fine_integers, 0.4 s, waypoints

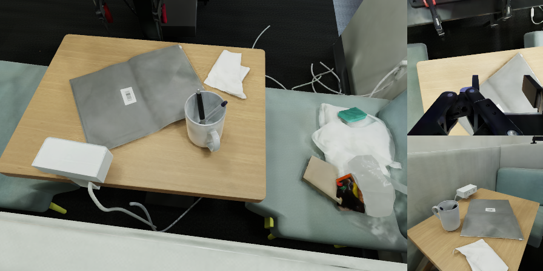R 325 -56 344, -22 25 -94, 22 95 20, 56. Camera 929 244 552, -46 0 -89, 0 100 0
32472,-5615,34382,-2869,-28591,-3316,5632

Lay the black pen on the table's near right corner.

43575,5093,28147,473,-28809,-1742,4233
